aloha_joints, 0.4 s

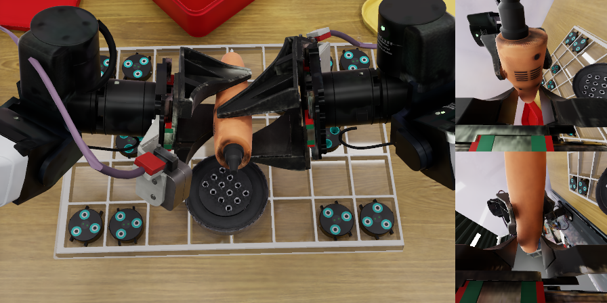R joints 26 92 49 22 -64 94, 251 5 217, -3 99 -15, -41 -14 -90, 50. L joints -28 88 44 27 59 80, 306 3 187, 3 -99 -17, -42 14 -90, 45. Camera -1 -3 698, 43 3 -90, 3 -100 -2
[-0.481, 1.541, 0.768, 0.475, 1.035, 1.403, 0.53, 0.447, 1.611, 0.851, 0.387, -1.118, 1.648, 0.59]

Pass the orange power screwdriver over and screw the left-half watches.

[-0.483, 1.537, 0.766, 0.486, 1.039, 1.399, 0.41, 0.447, 1.612, 0.829, 0.407, -1.123, 1.651, 0.90]
